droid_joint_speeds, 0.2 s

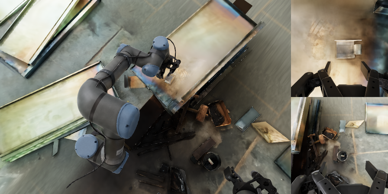R joints -72 -53 -113 -77 83 15, 370 -309 605, 47 2 -89, 2 -100 -1, 88. L joints -71 -112 -103 -57 79 99, 603 266 269, 3 -20 -98, -99 -16 0, 70. Camera 165 15 1511, 19 18 -97, 70 -72 0

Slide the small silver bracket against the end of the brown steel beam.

[0.00, 0.00, 0.00, 0.00, 0.00, 0.00, 0.00, -0.01, -0.03, -0.02, 0.06, 0.00, -0.01, 0.20]
